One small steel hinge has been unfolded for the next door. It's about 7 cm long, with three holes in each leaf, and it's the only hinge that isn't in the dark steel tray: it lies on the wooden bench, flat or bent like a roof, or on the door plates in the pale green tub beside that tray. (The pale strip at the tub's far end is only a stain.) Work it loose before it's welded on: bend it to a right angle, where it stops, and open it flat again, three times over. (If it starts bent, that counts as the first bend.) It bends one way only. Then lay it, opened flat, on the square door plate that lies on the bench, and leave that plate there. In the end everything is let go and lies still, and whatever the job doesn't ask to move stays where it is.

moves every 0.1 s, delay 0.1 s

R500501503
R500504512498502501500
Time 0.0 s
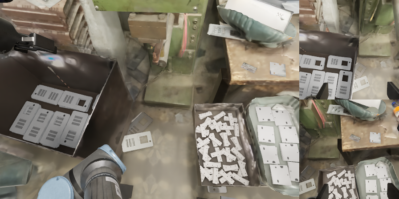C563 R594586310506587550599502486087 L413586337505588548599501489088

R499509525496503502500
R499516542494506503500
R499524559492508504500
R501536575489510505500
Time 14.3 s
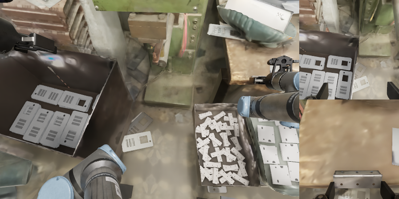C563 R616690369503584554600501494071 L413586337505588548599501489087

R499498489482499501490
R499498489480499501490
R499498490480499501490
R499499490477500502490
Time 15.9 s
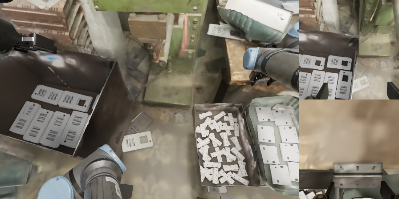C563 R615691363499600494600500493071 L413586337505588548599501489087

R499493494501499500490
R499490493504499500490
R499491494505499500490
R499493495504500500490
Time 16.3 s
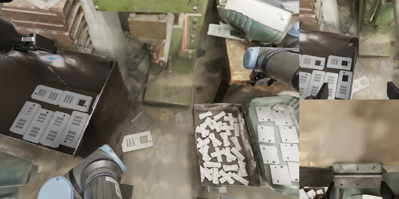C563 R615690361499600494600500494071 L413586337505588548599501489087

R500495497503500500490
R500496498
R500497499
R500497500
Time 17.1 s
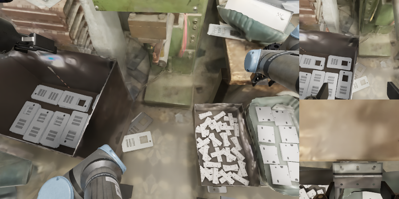C563 R615689360499600496600501494071 L413586337505588548599501489087

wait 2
R500498495495500500490
R500495490489500501490
R500499487482500501490
R499504487475500502490
R500510492472500502490
R499515499470500502490
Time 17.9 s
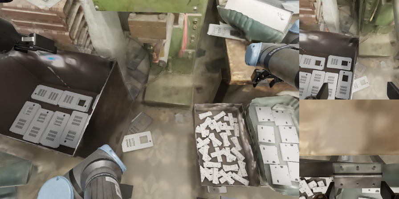C563 R615688358499599484600500494071 L413586337505588548599501489087

R499513502475500502490
R500514505476500502490
R500514507476500502490
R500511506481500502490
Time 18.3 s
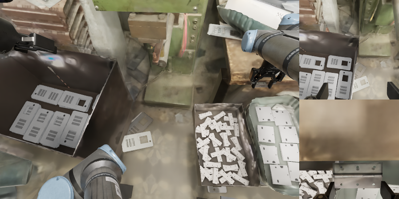C563 R615691358497593462600500493071 L413586337505588548599501489087

R500507505485499501490
R500500504495499500490
R499494503503499500490
R499491503513500499490
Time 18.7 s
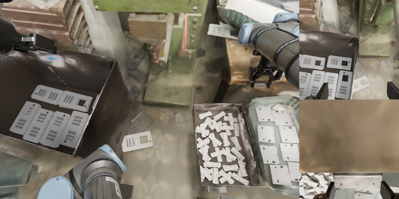C563 R615693359497587451600500493071 L413586337505588548599501489087

R499489504521500498490
R499490504527500498490
R500492504530500497490
R501495505532500497490
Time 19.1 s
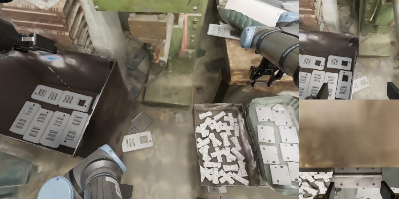C563 R615691360497593464600500494071 L413586337505588548599501489087

R501497505533500497490
R501499505534500497490
R500500505534500497490
R500502505534500497490
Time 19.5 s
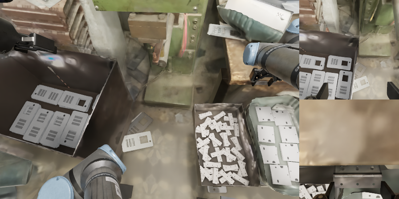C563 R615690361499600491600500493071 L413586337505588548599501489087

R500503505534499497490
R500503505532499497490
R500503505531499498490
R500502503523500498490
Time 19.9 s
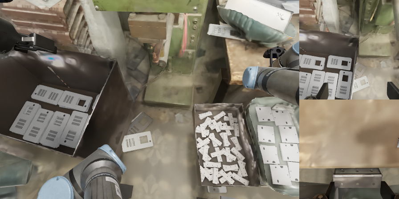C563 R615691363501598519600500494071 L413586337505588548599501489087

R500501502516500499490
R500500501509500499490
R500501500504500500490
R500498495
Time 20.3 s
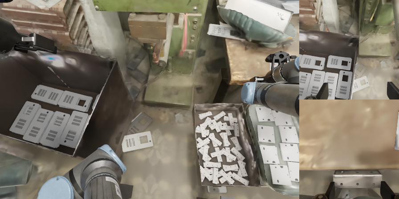C563 R615691363502594534600500494071 L413586337505588548599501489087

R499494490499500500490
R499493487
R499488489501500500490
R500486492503500500490
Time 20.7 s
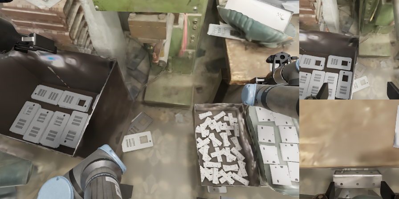C563 R615690362502594535600500494071 L413586337505588548599501489087

R500487500507500499490
R501488507511500499490
R501493514513500499490
R501497519514500499490
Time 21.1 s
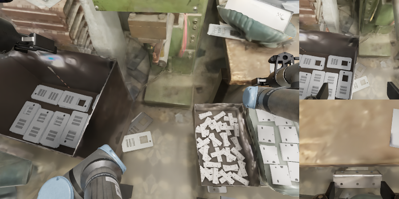C563 R615687361502592540600500494071 L413586337505588548599501489087

R501501518512500499490
R501504519511500499490
R502506519510500499490
R501506516508500499490
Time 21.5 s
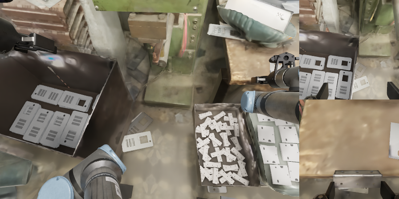C563 R615686366503587550600500494071 L413586337505588548599501489087

R501507513505500499490
R501508511504500500490
R500507505499500500490
R500506500495500501490
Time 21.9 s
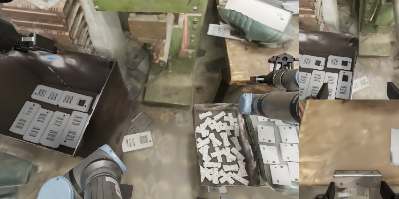C563 R616688369503584554600500494071 L413586337505588548599501489087

R499504494489500501490
R499503490485500501490
R499500490485500501490
R499500489481500501490
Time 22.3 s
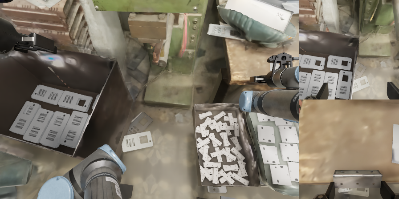C563 R616689368503588547600500494071 L413586337505588548599501489087

R498500489479499502490
R498500490479499502490
R498500490477499502490
R499500491475500502490
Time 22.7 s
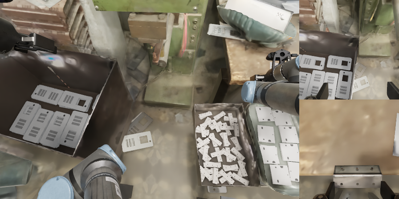C563 R616690365502594534600501494071 L413586337505588548599501489087

R499500492479500502490
R499501493476500502490
R499502494474500502490
R499503494471500502490
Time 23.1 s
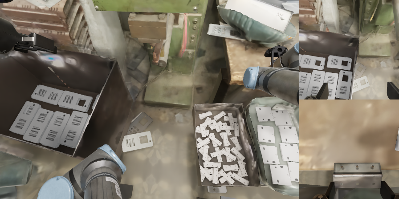C563 R616690364500599516600501494071 L413586337505588548599501489087

R499502495470500502490
R499501496477500502490
R499500497484500501490
R499499498491499501490
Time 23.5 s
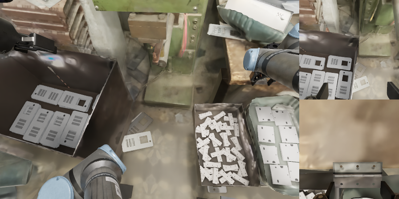C563 R616691363499600494600500493071 L413586337505588548599501489087

R499500499495499500490
R499498498497499500490
R499496497
R499494494501500500490
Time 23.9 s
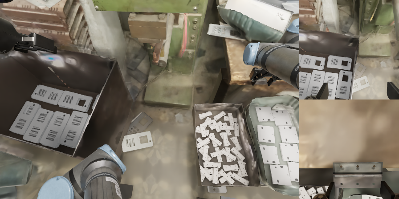C563 R615690362499599488600500494071 L413586337505588548599501489087

R499492492504500500490
R499492493504500500490
R499493495504500500490
R500495497
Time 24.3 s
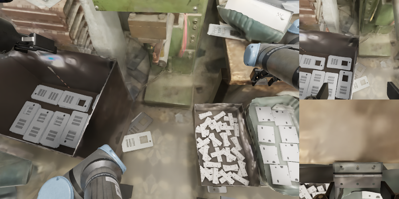C563 R615689361499599489600500494071 L413586337505588548599501489087

R500497499
R500498499
hold
hold
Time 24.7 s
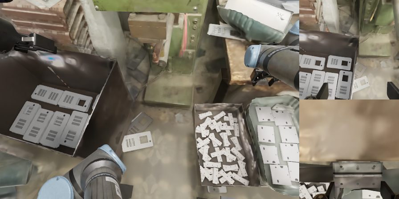C563 R615688360499600491600501494071 L413586337505588548599501489087

hold
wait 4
R500499495499500500490
R499497490
R499500487490500500490
